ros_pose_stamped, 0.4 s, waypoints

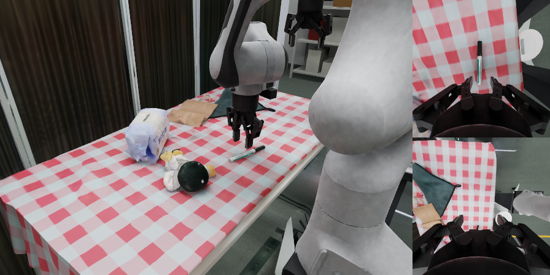R 322 -255 308, -3 -2 -100, -100 -1 3, 85. L 351 47 73, 0 0 -100, -97 25 0, 46. Camera -57 703 493, 57 -67 -47, -77 -64 0
right_pose: {position: {x: 0.3218, y: -0.2550, z: 0.3079}, orientation: {x: 0.712, y: -0.702, z: -0.005, w: 0.017}}
right_gripper: {position: 0.0849}
left_pose: {position: {x: 0.3511, y: 0.0467, z: 0.0733}, orientation: {x: 0.613, y: -0.790, z: 0.002, w: 0.000}}
left_gripper: {position: 0.0457}

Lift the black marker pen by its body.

left_pose: {position: {x: 0.3576, y: 0.0430, z: 0.0253}, orientation: {x: 0.613, y: -0.790, z: 0.003, w: -0.001}}
